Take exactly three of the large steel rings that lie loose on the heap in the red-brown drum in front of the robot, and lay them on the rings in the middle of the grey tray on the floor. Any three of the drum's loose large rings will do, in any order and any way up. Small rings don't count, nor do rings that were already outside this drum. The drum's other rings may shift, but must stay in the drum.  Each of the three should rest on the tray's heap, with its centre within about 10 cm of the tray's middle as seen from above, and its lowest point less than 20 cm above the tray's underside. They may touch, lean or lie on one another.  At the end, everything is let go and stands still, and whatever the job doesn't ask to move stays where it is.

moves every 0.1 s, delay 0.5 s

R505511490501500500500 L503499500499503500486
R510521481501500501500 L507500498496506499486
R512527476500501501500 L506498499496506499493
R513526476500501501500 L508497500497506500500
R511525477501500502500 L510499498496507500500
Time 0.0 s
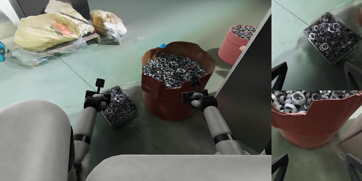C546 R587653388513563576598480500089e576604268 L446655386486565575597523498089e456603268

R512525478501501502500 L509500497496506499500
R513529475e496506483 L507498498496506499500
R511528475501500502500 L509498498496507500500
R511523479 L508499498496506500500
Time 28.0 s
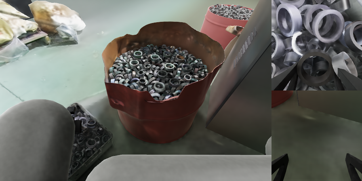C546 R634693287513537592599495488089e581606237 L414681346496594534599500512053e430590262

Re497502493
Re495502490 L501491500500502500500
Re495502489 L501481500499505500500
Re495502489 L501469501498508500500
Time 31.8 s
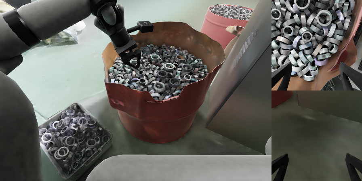C546 R634693287513537592599495488089e581606237 L502575361539591515534501406074e429532293

Re495502489 L518523503501503499500
Re495502489 L515518502
Re495502489 L511518501500501500500
Re495502489 L509516501500502499500
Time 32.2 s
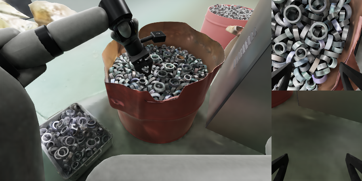C546 R634693287513537592599495488089e581606237 L513586361541590512527500404074e434538298

Re495502489 L507513502
Re495502489 L504510501
Re495502489 L505508501
Re495502489 L504508502
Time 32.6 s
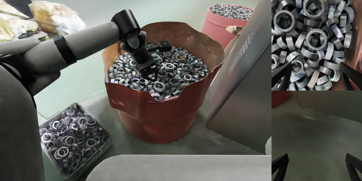C546 R634693287513537592599495488089e581606237 L519593362543590511524500403074e438542300

Re495502489 L504509501501501500500
Re495502489 L504509501
Re495502489 L504509501
Re495502489 L503506501
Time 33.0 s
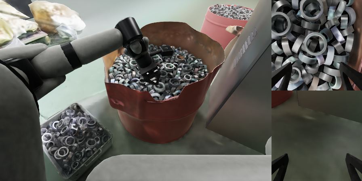C546 R634693287513537592599495488089e581606237 L521597363544589510523500403074e440544301

Re495502489 L502504500
Re495502489 L500502501
Re495502489 L500502501
Re495502489 L500502501
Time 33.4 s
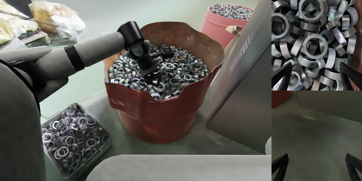C546 R634693287513537592599495488089e581606237 L522599363544589510523500403074e440546301

Re495502489
Re495502489
Re495502489
Re495502489
L506509501
L511516502500501500500
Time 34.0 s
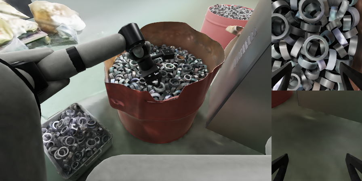C546 R634693287513537592599495488089e581606237 L522600363544589511523501403074e442547302

L510514499
Re495502489 L508510501
Re495502489 L506510503
Re495502489 L507511501
Re495502489 L506509499
Re495502489 L504507501
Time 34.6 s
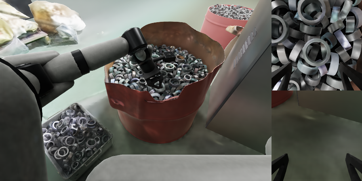C546 R634693287513537592599495488089e581606237 L525605363544589510522500402074e443549302

Re495502489 L503506502
Re495502489 L503507501
Re495502489 L504507500
Re495502489 L504507500
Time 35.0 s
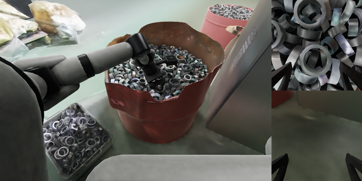C546 R634693287513537592599495488089e581606237 L528608364544589510522501402074e446551303

Re495502489 L502505500
Re495502489 L501502500499500499463
Re495502489 L500500501500500499463
Re495502489 L500500500500500500477
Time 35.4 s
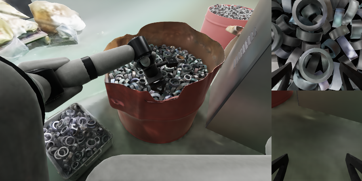C546 R634693287513537592599495488089e581606237 L529611365544589510522501402074e447552303

Re495502489 L500500500499500500486
Re495502489 L500500500500500500486
Re495502489 L500500500500500500486
Re495502489
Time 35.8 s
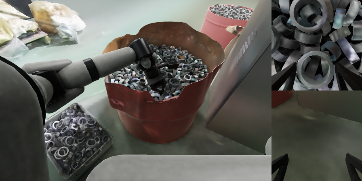C546 R634693287513537592599495488089e581606237 L529612365544589510522501402053e447553304

Re495502489
Re495502489
Re495502489
L496491500500497500490
L492482500500495500490
L484472500500494500490
Re495502489 L472468503501492502490
Re495502489 L460464503501491502490
Re495502489 L454463500501491502490
Re495502489 L453469500500491502490
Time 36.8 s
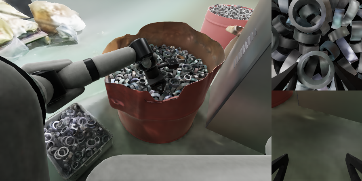C546 R634693287513537592599495488089e581606237 L530610363544589510523499403053e446552303

Re495502489 L458475500500493502490
Re495502489 L464480499500494502490
Re495502489 L466481498500494502490
Re495502489 L467483498499495501490e483477484
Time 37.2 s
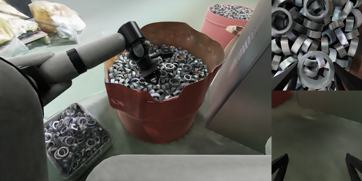C546 R634693287513537592599495488089e581606237 L514594363541590515536499407053e437546299

Re495502489 L466484497499495501490e483474483
Re495502489 L463483501501494502490
Re495502489 L463487499500493503490
Re495502489 L465488498500493502490
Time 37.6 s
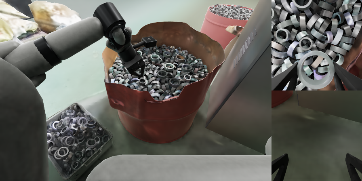C546 R634693287513537592599495488089e581606237 L501587363538591519543501410053e429540294

Re495502489 L465488498500494502490
Re495502489 L463495497498493502490
Re495502489 L463498496498492502490
Re495502489 L464501496498492503490e493485483
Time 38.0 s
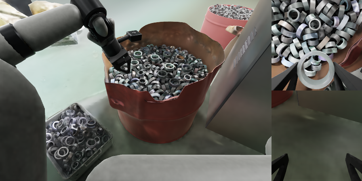C546 R634693287513537592599495488089e581606237 L487582362534592519550500414052e423533287

Re495502489 L463506495498491503490e494486484
Re495502489 L464510496499490503490
Re495502489 L465513497499490503490
Re495502489 L467517497498491503490
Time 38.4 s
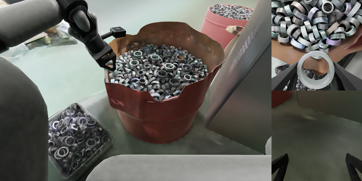C546 R634693287513537592599495488089e581606237 L473579361529593521559500419052e419528281

Re495502489 L469521495498491502490
Re495502489 L470522495499491502490
Re495502489 L470524495498490502490
Re495502489 L472524496499490501490
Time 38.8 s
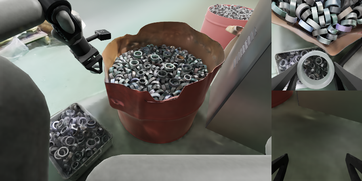C546 R634693287513537592599495488089e581606237 L459582358523595522568500427052e416524275

Re495502489 L474524496500491500490
Re495502489 L473525494500491500490
Re495502489 L472526494500491501490
Re495502489 L473526494500491501490
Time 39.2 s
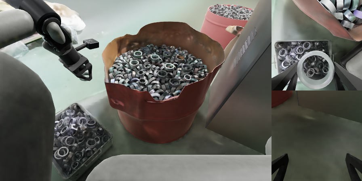C546 R634693287513537592599495488089e581606237 L447592356517596521577500436052e414526272

Re495502489 L473527493500491500490
Re495502489 L473527492500490500490
Re495502489 L473527492501490500490
Re495502489 L475527493501491500490
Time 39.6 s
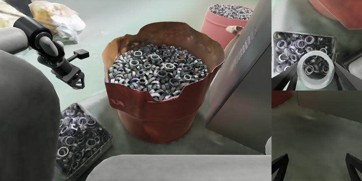C546 R634693287513537592599495488089e581606237 L436603354514596523585500447052e412528269

Re495502489 L474528491501491500490
Re495502489 L475528491502491500490
Re495502489 L475528491502491500490
Re495502489 L475529491501491499490
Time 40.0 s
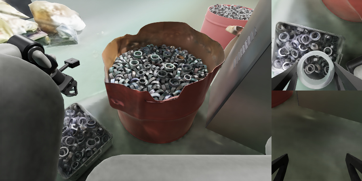C546 R634693287513537592599495488089e581606237 L426613352512596526591500458052e411530266

Re495502489 L476530492502491499490
Re495502489 L477530492502491500490
Re495502489 L479531491502491500490
Re495502489 L481532493502491500490
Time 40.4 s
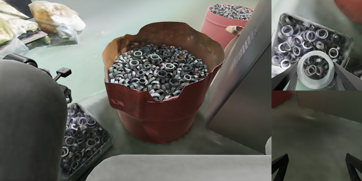C546 R634693287513537592599495488089e581606237 L418622350510595530595500468052e410532265

Re495502489 L482533493502491500490
Re495502489 L486534494503491499490
Re495502489 L487534494503492499490
Re495502489 L488535495503492499490
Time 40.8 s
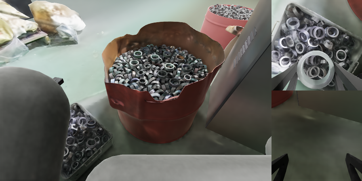C546 R634693287513537592599495488089e581606237 L407635347506594535598501482052e410538264

Re495502489 L489535497503492500490
Re495502489 L491535499504492500490
Re495502489 L494534499503493500490
Re495502489 L497522499502496500490
